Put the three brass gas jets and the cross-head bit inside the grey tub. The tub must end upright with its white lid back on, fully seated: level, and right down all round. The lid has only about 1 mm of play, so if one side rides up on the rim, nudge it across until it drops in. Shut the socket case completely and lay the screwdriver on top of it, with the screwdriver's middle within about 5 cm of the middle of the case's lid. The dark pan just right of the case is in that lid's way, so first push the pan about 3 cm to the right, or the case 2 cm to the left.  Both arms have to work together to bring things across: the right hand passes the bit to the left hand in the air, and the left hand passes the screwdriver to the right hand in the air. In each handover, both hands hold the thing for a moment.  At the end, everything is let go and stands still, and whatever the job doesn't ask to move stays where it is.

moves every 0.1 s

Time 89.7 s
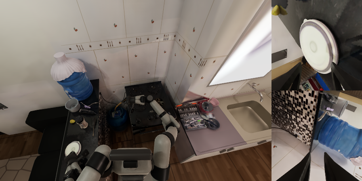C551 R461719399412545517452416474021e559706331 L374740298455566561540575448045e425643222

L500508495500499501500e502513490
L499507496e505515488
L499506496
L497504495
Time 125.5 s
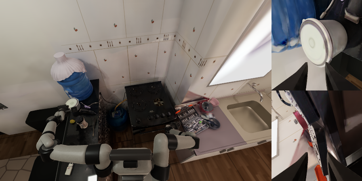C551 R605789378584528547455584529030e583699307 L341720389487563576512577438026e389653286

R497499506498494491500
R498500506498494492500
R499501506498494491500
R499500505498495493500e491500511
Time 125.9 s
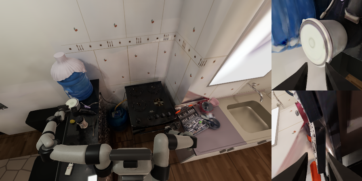C551 R605791379582519554465592520030e581702309 L341720389487563576512577438026e389653286

R497500505498495493500e490498513
R498496511500495493500
R498493516502494492500
R498495511501494493500
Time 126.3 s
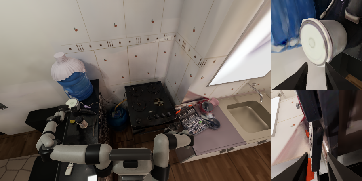C551 R605792381579512559474595516030e577703312 L341720389487563576512577438026e389653286

R498497505500497497500e493497509
R498498503e494495508
R498493508
R498490512504500500500
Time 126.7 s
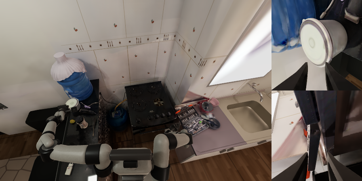C551 R605793379579512561476596512030e576703313 L341720389487563576512577438026e389653286

R499492509503501500500
R499495504
R499497503
hold
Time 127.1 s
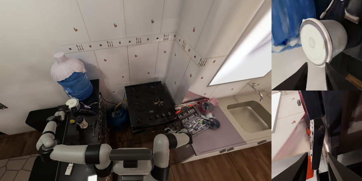C551 R604791381579510561476596514030e576702314 L341720389487563576512577438026e389653286

hold
hold
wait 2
R503500502500498500500
R506500504
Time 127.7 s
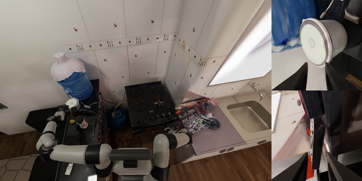C551 R604791381579510561476596515030e576702314 L341720389487563576512577438026e389653286

R508501504500497499500
R508501504500497499500e494497507
R505502503500497500500e492496509
R503501505
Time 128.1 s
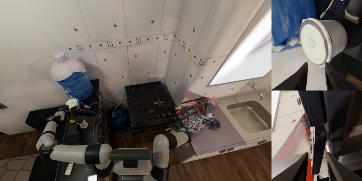C551 R608791382577509564477596515030e574702316 L341720389487563576512577438026e389653286

R502499506500498501500
R503501504
R505502503e493499506
R506502503e491499508
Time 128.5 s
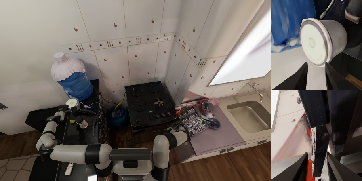C551 R610791384576509564477596515030e572701317 L341720389487563576512577438026e389653286

R502501505
R500501506
R503502503
R505503502
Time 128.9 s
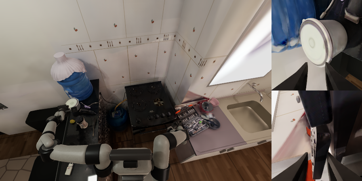C551 R610791386576509564476596515030e571701318 L341720389487563576512577438026e389653286

R504503502
R503502503e493501505
R502503502502501500496e490505505
R499503502505501499500
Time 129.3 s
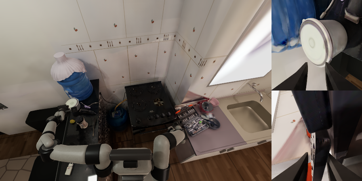C551 R612791387576507564477596517028e569702320 L341720389487563576512577438026e389653286

R498503501504501499488
R499503498500500499488
R501502498499500500488
R501501499499500500489
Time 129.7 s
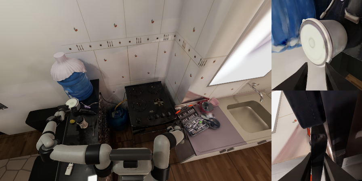C551 R611792387577505564477595520018e567704320 L341720389487563576512577438026e389653286

R501501498499500500494
R501501499499500500494
R500502499500500500494
R500501499500500500504
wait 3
R499497498507500502500
